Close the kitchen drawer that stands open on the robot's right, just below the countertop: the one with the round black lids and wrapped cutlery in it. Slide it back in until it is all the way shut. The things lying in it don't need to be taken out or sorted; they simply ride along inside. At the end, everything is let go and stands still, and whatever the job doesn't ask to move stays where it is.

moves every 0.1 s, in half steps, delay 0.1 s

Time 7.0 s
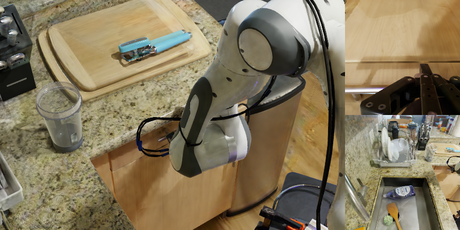C549 R506784476476589538416500446000e552636417

hold
hold
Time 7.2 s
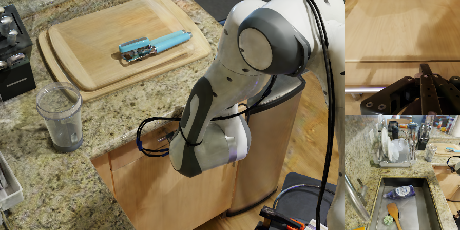C549 R506784477475589538416500446000e552636417

hold
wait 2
R509490487500500500540
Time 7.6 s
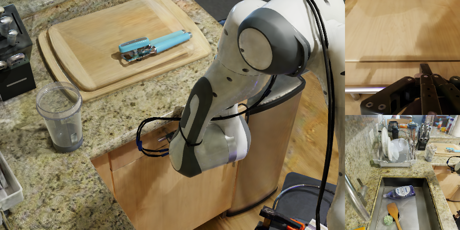C549 R506784477475589538416500446000e552636417

R516482475500500500540
R529466455500500500540
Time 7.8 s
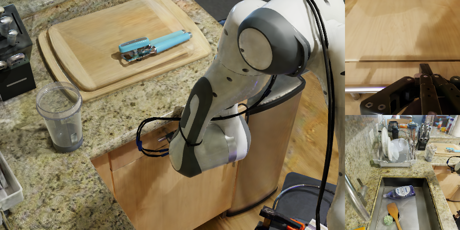C549 R506784477475589538416500446007e552636417

R543448437500500500540
R551428428498500499540
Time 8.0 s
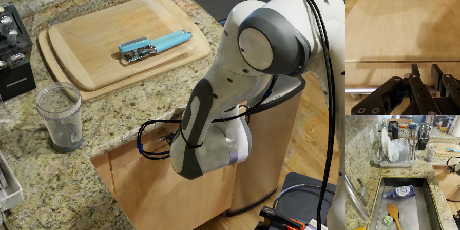C549 R507784475475589539416500446030e552636417

R555414426498500499540
R550412432498500499540
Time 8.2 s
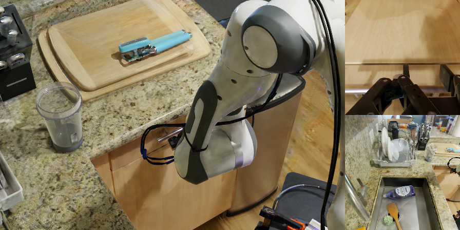C549 R509781471475589539416500446054e554633415

R545416441498500499528
R540432452497500498517
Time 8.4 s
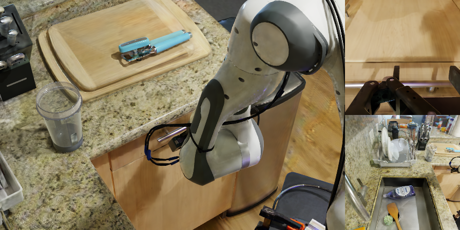C549 R511776468474588539416500445077e556628411

R536446459497502498505
R532462466
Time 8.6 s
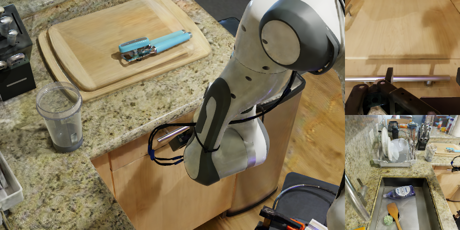C549 R512771466474588540416500445088e558625408

R527470470495502497500
R522478474495502497500
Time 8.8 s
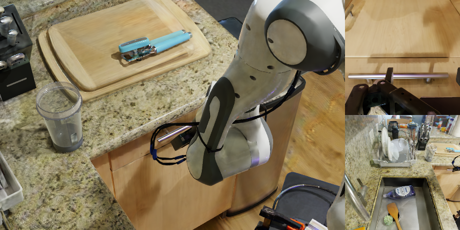C549 R513770465474588540416500445088e560623406

R520482477495502497500
R517484477495502497500
